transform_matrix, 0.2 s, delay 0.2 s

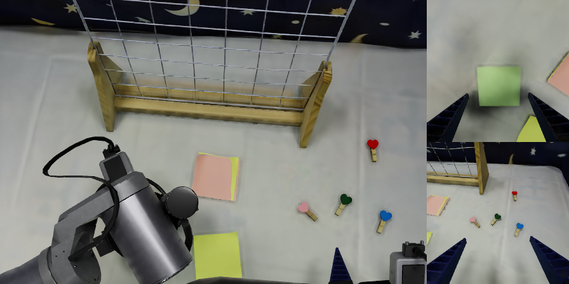R 248 -216 109, 81 12 -58, 14 -99 0, 103. L 279 134 34, 23 13 -96, 50 -87 0, 96. Camera 137 14 876, 33 2 -94, 7 -100 0
right matrix: 0.572 0.145 0.807 0.248 0.083 -0.989 0.119 -0.216 0.816 -0.001 -0.578 0.109; gripper: 0.103
left matrix: 0.834 0.501 0.230 0.279 0.483 -0.865 0.135 0.134 0.266 -0.001 -0.964 0.034; gripper: 0.096

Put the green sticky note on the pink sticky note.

left matrix: 0.833 0.502 0.232 0.280 0.483 -0.865 0.134 0.132 0.268 0.001 -0.963 0.029; gripper: 0.097
